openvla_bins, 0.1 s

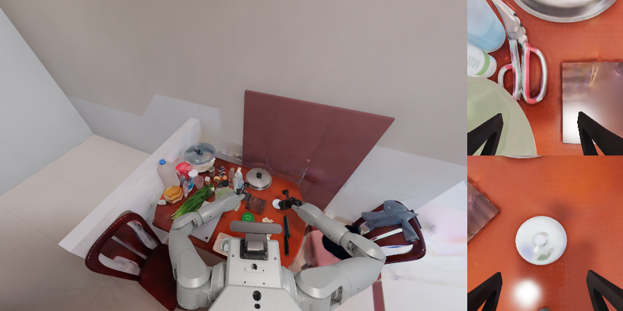R 398 377 1399, -19 18 97, 95 -24 23, 80. L 86 331 1453, 20 24 95, 91 31 -27, 71. Camera 1383, -1 -69 -72

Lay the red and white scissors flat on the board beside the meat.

128 128 128 128 128 128 230 129 125 135 125 122 126 206
